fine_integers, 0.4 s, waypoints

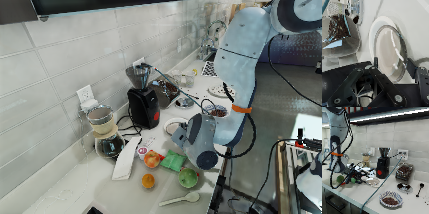R 552 -61 41, 56 -70 -45, -28 35 -89, 56. Camera 302 529 622, 43 -72 -55, -88 -48 -7
55209,-6064,4069,-7983,22792,-14065,5571

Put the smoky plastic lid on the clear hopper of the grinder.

55905,-6747,4615,-7771,22350,-14544,4653
